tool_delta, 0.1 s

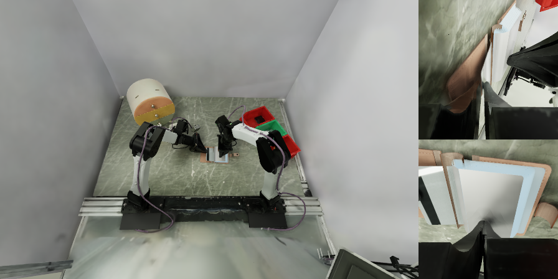R 94 923 466, -19 98 8, 98 19 -2, 0. L 7 938 498, 91 42 -3, 42 -91 2, 1. Camera 956, 3 85 52, 100 -3 0

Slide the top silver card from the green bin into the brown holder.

R498506508497499501500 L499499494501502499499
